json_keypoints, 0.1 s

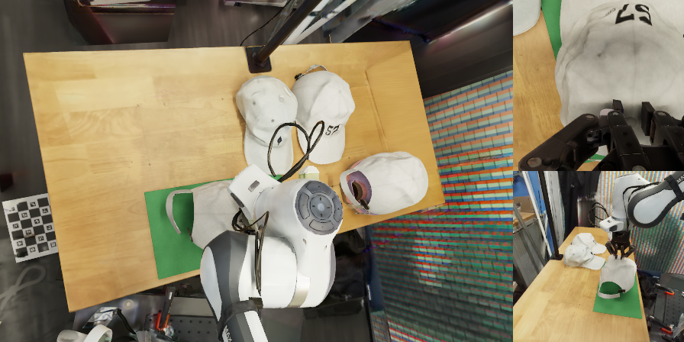R 426 38 168, -2 -6 -100, -99 -14 2, 17. Camera 383 292 886, 19 -35 -92, 15 -91 38
{"arm": {"points": [428.3, 45.5, 288.0, 444.8, 40.9, 167.8, 408.1, 35.6, 168.7]}}

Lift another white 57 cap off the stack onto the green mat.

{"arm": {"points": [429.6, 46.5, 251.8, 439.5, 43.7, 131.8, 419.7, 41.2, 131.9]}}
